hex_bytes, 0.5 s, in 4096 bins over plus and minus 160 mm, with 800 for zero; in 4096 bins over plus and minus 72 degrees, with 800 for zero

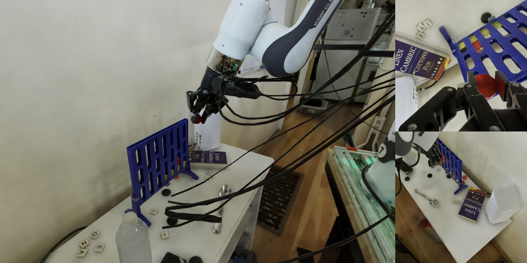R 7 229 595, -33 92 21, -86 -20 -47, 31. Camera 503, 1 42 91, 100 -1 0

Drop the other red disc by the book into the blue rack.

6C3B0D8E978C7125AAFFF
